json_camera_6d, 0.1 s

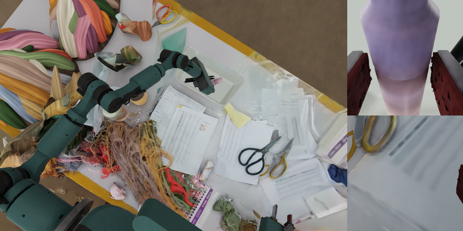R 432 389 806, 44 -55 70, 83 56 -8, 57. L 172 -153 956, 50 13 85, -33 -89 33, 29. Camera 972, 0 -11 -99
{"right": {"position": [0.432, 0.389, 0.806], "rotation": [0.344, -0.621, -0.704, 0.827, 0.555, -0.085], "gripper": 0.057}, "left": {"position": [0.172, -0.153, 0.956], "rotation": [-0.800, 0.445, 0.402, -0.326, -0.886, 0.330], "gripper": 0.029}}

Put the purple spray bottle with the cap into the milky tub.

{"right": {"position": [0.432, 0.389, 0.806], "rotation": [0.344, -0.621, -0.704, 0.827, 0.555, -0.085], "gripper": 0.055}, "left": {"position": [0.171, -0.154, 0.954], "rotation": [-0.800, 0.444, 0.403, -0.327, -0.886, 0.329], "gripper": 0.037}}
